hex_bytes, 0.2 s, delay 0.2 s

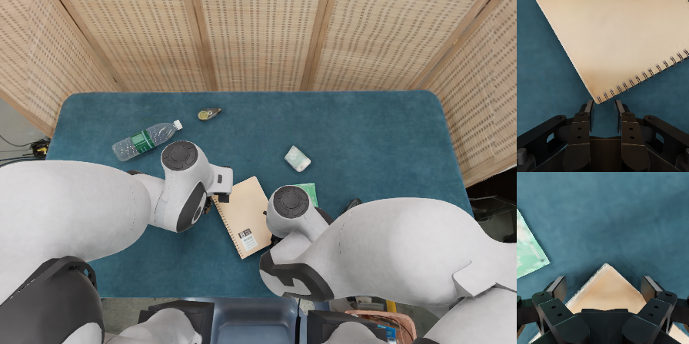R 64 843 146, 0 100 0, -34 0 -94, 85. L -150 812 243, 0 100 4, -3 4 -100, 24. Camera 867, 0 93 37, 100 0 0

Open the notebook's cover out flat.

82A8267FA8098068BD0168557B67FF80E80B8A9B75
